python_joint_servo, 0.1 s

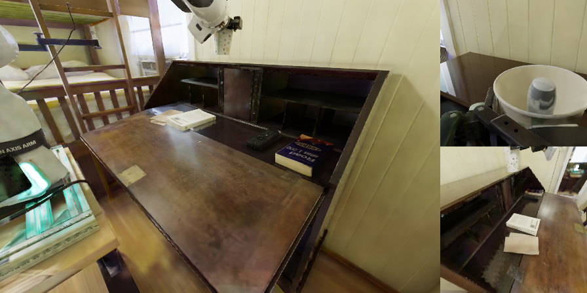R joints -28 3 7 -123 105 123 53, 685 -67 377, 81 57 -14, 57 -82 -3, 84. Camera 86 -645 305, 62 62 -48, 71 -71 -1
arm.servo_j([-0.482, 0.051, 0.131, -2.144, 1.840, 2.140, 0.926])
arm.gripper.move(0.084)

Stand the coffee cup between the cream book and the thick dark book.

arm.servo_j([-0.526, -0.016, 0.084, -2.269, 1.820, 2.026, 0.855])
